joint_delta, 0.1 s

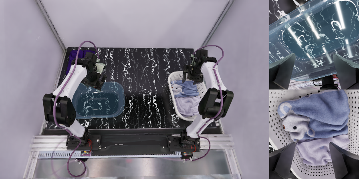R joints -7 104 91 -61 0 0, 365 -351 139, 27 -3 -96, -12 -99 -1, 70. L joints -9 93 81 -67 3 12, 294 259 147, 17 -8 -98, -38 -93 1, 80. Camera -147 31 958, 47 -3 -88, 1 -100 4

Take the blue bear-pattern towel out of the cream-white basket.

R499503477525499499499 L497502477528500497499
